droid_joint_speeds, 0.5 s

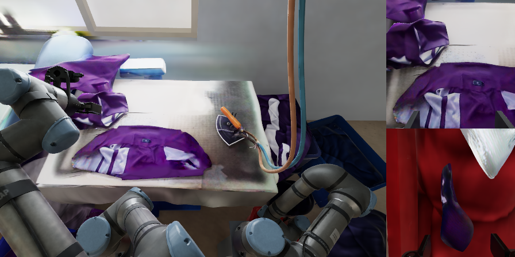R joints -141 -183 -119 32 90 65, 97 -619 -443, 0 0 -100, -89 45 0, 71. L joints -45 -52 -111 -86 70 42, 372 337 424, 48 -1 -88, -2 -100 0, 87. Camera -82 -28 992, 56 -2 -83, -1 -100 2

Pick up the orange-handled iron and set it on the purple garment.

[0.00, 0.81, -0.58, -0.23, 0.00, -0.66, 0.18, 0.00, 0.00, 0.00, 0.00, 0.00, 0.00, 0.00]
